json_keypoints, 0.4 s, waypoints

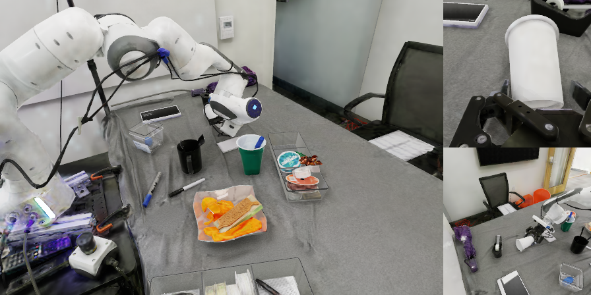R 685 258 28, 0 86 -51, 100 -1 0, 84. Camera 242 -737 606, 33 76 -56, 90 -44 -6
{"arm": {"points": [684.1, 155.0, 88.6, 632.5, 258.6, 27.7, 736.7, 258.0, 27.4]}}

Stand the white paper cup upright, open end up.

{"arm": {"points": [682.0, 159.7, 97.9, 630.3, 258.5, 29.5, 734.4, 257.8, 28.9]}}
